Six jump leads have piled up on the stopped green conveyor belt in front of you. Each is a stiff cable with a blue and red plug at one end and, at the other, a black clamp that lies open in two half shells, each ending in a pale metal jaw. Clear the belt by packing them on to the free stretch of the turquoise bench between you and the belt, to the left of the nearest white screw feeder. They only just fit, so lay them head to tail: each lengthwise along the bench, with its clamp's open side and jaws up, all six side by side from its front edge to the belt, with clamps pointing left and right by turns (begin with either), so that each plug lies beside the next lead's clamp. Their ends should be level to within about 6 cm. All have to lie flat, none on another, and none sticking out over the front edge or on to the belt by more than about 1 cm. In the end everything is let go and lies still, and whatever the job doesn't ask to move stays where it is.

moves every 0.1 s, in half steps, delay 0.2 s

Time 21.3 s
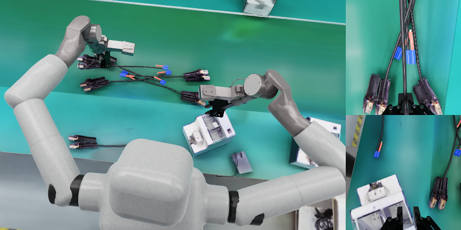C572 R535757334450587499497499600017e617696270 L434788395509600499491500400005e398697322

L506500465498538500496
L508502465500538502496
L508502465500540502496e493474493
L508502465500540502496e497472494
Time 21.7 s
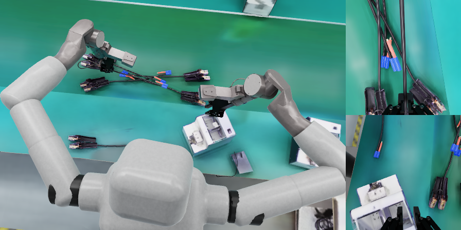C572 R535757334450587499497499600017e617696270 L436788389508600497464500407005e396695321

L505500465500540502496
L510500465500540502496
L509500467500538502496
L510500465500540500496
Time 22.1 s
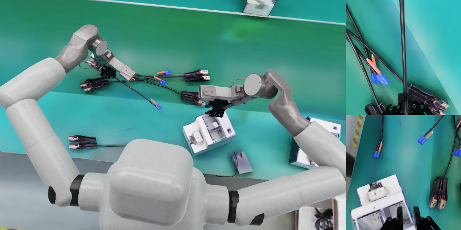C572 R535757334450587499497499600017e617696270 L439788382506600495439500421005e395691320

L508502465500540500496
L508502465500540500496e495482494
L509502467500540500496e497482494
L507500467502540502496
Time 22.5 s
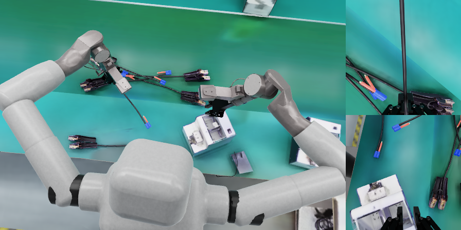C572 R535757334450587499497499600017e617696270 L441789375504600494418500442005e393689319

L510500465502538502496
L510500465500538500496
L510502465500540500496
L511502467500540500496
